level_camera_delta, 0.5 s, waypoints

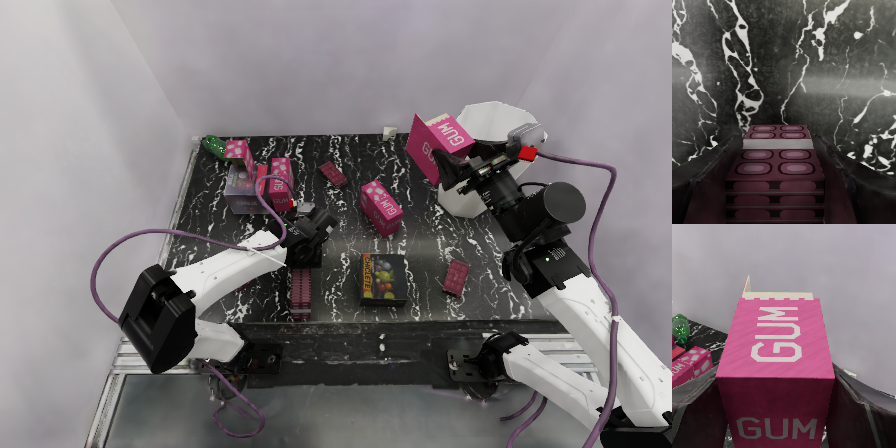R 200 420 412, -46 -27 84, 88 -4 47, 54. L -109 756 342, -11 88 47, 99 11 3, 48. Camera 850, -2 86 51, 100 2 0

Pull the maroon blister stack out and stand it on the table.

R533514543480500495460 L509505506507504494457
